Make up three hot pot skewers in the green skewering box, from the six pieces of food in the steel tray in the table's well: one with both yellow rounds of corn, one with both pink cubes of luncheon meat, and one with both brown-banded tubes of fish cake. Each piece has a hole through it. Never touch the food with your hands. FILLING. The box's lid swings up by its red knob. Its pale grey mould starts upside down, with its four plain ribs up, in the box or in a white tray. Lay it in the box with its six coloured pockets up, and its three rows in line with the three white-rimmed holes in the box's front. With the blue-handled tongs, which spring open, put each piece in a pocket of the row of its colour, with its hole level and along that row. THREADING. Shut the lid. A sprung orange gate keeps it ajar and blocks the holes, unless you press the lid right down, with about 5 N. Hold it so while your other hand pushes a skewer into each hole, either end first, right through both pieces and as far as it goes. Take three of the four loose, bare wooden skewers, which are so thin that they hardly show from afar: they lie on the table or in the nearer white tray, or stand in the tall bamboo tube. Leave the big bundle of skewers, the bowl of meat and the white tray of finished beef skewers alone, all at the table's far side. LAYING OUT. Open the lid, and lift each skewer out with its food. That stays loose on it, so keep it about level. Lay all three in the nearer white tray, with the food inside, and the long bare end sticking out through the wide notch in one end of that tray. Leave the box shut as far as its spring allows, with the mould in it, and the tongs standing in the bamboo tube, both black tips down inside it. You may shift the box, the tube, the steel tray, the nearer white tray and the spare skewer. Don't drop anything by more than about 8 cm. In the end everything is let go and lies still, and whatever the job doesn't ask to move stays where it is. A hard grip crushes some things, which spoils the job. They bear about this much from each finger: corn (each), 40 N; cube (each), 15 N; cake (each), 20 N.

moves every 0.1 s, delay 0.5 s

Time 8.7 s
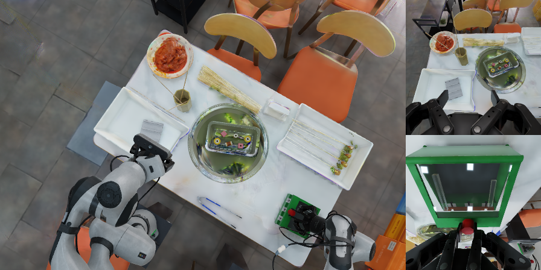C582 R602841209443577528454498411027e571705140 L465770276524588542585501448090e398727139

R536480483506499505500
R538484483507498505500
R541488483507498505500
R543492483506498505500
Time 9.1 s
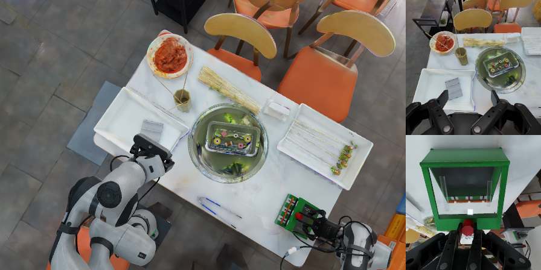C582 R608831206436570531453497412027e574705138 L465770276524588542585501448090e398727139

R546496482506499504500
R548500482506499504500
R550505481505500503500
R551510481505500503500
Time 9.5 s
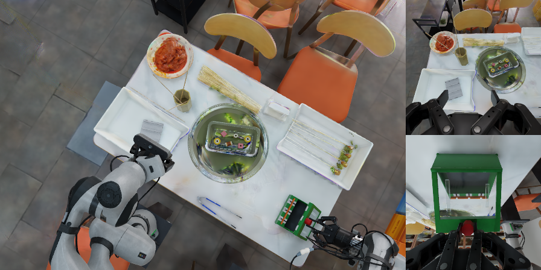C582 R616825201431563535453497412027e579707138 L465770276524588542585501448090e398727139

R550514482505500503500
R548516484505500503500
R541517488504500501500
R537518491503501500500
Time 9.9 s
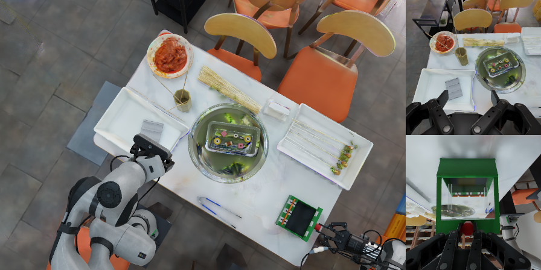C582 R624822196425555537454497411027e587711140 L465770276524588542585501448090e398727139

R532519494503501499500
R528518496502501498500
R526518497502501498500
R522516499502501497500
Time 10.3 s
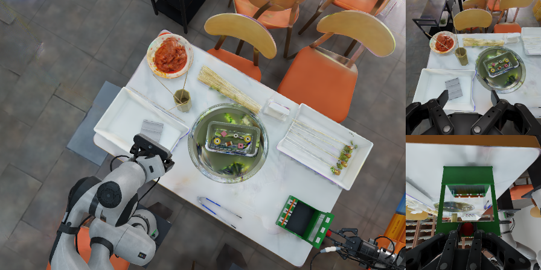C582 R634822190421547539455497411027e597718141 L465770276524588542585501448090e398727139

R521516500502502497500
R521516500502502497500
R521517500503502497500
R521518500503502497500
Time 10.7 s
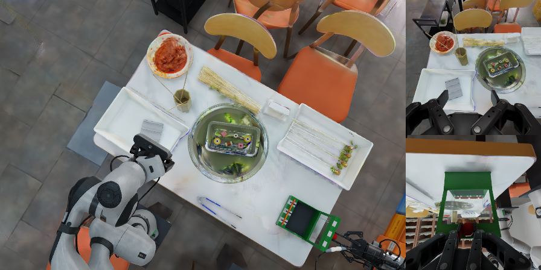C582 R639824187419543539455497411027e604724141 L465770276524588542585501448090e398727139

R519516501503502497500
R516515502502502497500
R514513504502502496500
R513512505502502496500
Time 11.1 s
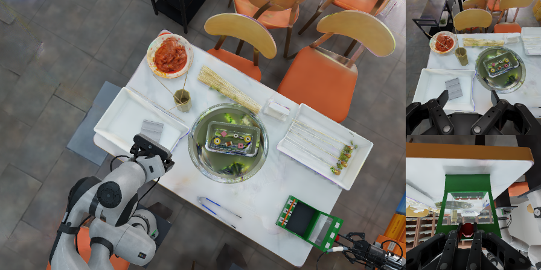C582 R642825186418541539455497411027e607727141 L465770276524588542585501448090e398727139

R512512505502502495500
R511511505502502495500
R510511506502502495500
R509510506501501496500
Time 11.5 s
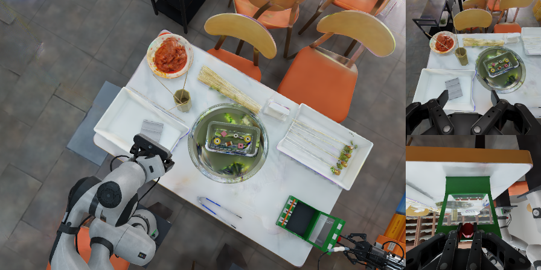C582 R644826185417539540455497411027e609729141 L465770276524588542585501448090e398727139

R508509507501501496500
R507508508501501497500
R506507508501501497500
R505507508501501497500
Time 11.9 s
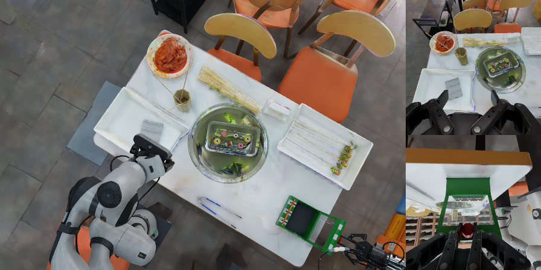C582 R645827184417540540455497411027e610730141 L465770276524588542585501448090e398727139

R504506508501501497500
R504506508501501497500
R503505508
R503505508
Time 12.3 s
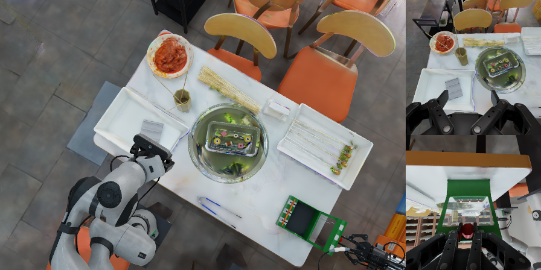C582 R646827184418540541455498411027e610730141 L465770276524588542585501448090e398727139

R503505509
R502505509
R502505509501501498518 L499501506498500501483
R502505509501501498518 L499503513496501502483
R509501505501501498518 L498504519494502503467
R513493499 L497504526493502503482
R522480492 L496506532491504504468
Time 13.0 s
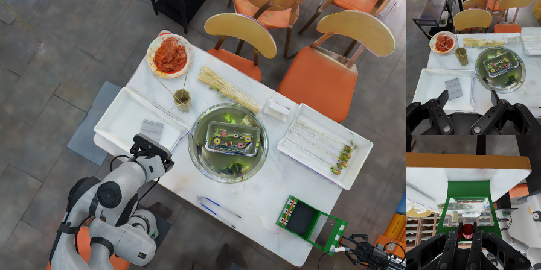C582 R646828184418541541455498411027e610731141 L465770276524588542585501448090e398727140

R530469485 L495508535490505505483
R526462485 L492517541488509506475
R519461488 L490524546486511507489
R508471492 L484538548484518508491
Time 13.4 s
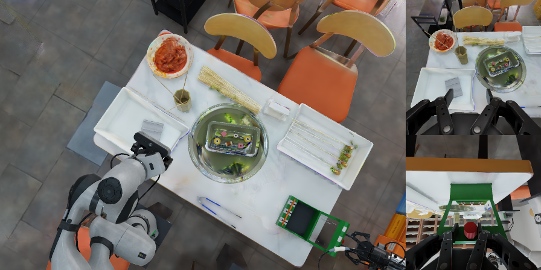C582 R648830185420543541454499411045e611731141 L464772277524589539585500448065e399724142

R500482497499499503500 L479548549483523509500
R495489499499499503500 L475555542485529508500
R493492499499499503500 L473557535487533508500
R493493498499499503500 L473554523491535507500
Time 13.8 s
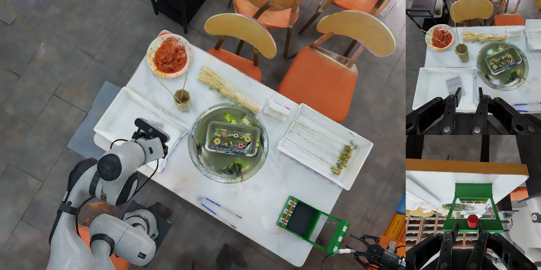C582 R656823182421544542454501411045e613733139 L462775286523592531583498444036e403714154

R493493498499499503500 L475550513494537506500
R495494499 L478545504497537506500
R497495499 L479543499499538505500
R498497499 L479545495501538506500
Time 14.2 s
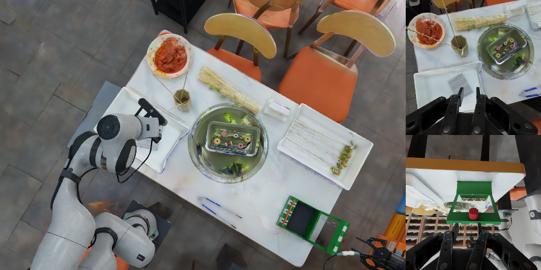C582 R659819181421544542454502411045e613733138 L455790298520597512568495427030e408704175

R499498499 L478549491503538508500
L480554486504536509500
L482557483505535509500
L487555485504528507500
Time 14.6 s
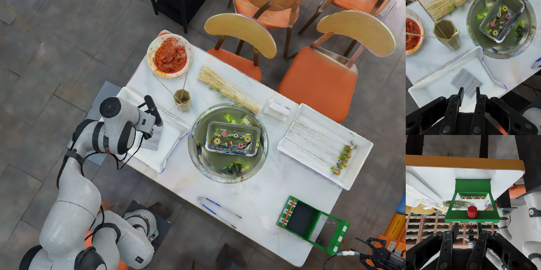C582 R657818181420542542454500411045e613733138 L446807301515599499538493408030e413701190

L491552488503522505500
L494544493502515503500
L496539497502510503500
L497531500501506502500
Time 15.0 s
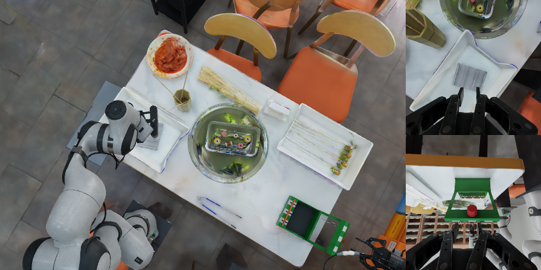C582 R657818181419542542454500411045e613733138 L440822299506600497502497400030e416700196

L499526501501504501500
L500517501
L501510501
L502505500
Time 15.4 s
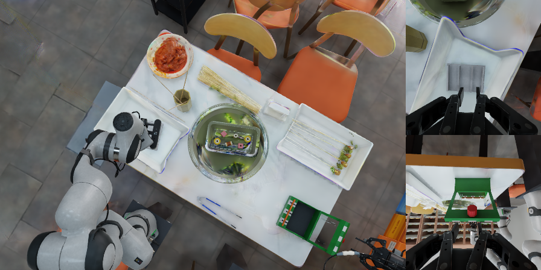C582 R657818181419542542454500411045e613733138 L437836295502600499482499402030e419700201

L503502500
L503501500
L503501500
L502501500
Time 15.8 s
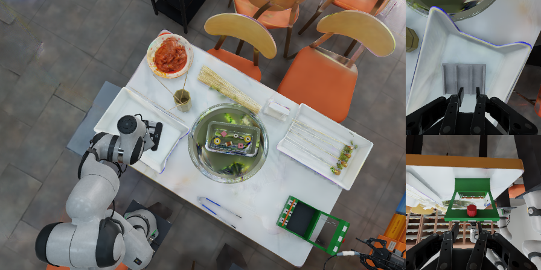C582 R657817181419542541454500411045e613733138 L436844295499600500478500402030e423700206

hold
hold
hold
hold
